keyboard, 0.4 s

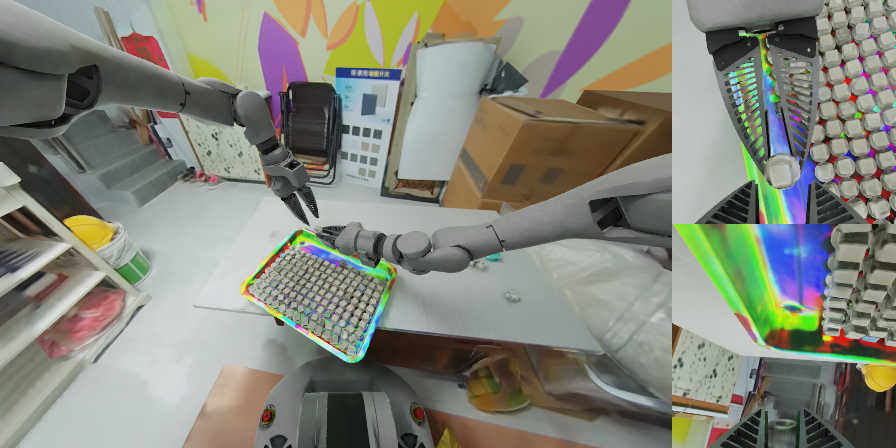R -49 495 515, -70 38 60, -57 20 -79, 19. L -82 432 522, 36 93 -3, -68 24 -70, 32. Base. Camera 646, 0 66 75, 100 0 0

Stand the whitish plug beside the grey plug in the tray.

R> d1 x7 L> d7 f5 k1 q3
